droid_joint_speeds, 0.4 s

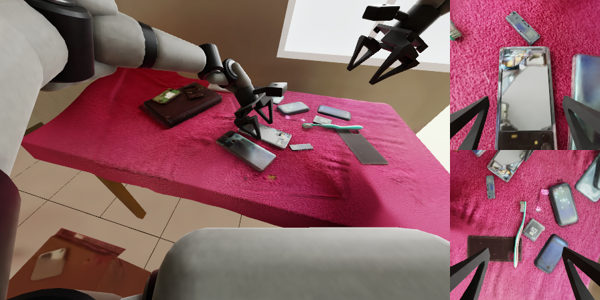R joints -101 56 -82 -59 41 -8 -96, 498 -305 176, -2 43 -90, 100 5 0, 89. L joints -93 24 -90 -75 51 -9 -70, 455 -65 26, -35 -53 -77, -84 55 0, 89. Torso joints 339. Base. Camera 64 58 329, 70 -1 -72, 0 -100 1

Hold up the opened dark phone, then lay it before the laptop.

[0.00, 0.00, 0.00, 0.00, 0.00, 0.00, 0.00, 0.01, 0.03, -0.01, -0.01, 0.01, -0.02, -0.01, 0.03, 0.01, 0.000, 0.000, 0.000, 0.000]
